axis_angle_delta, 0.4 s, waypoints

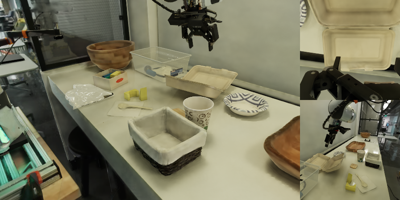R 736 -188 197, 30 3 -95, -9 100 1, 88. Camera 18 -693 403, 58 68 -45, 74 -67 -6

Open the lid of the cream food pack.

position: -0.2 0.0 0.6; rotation: -0.44 -0.80 -0.40 0.5
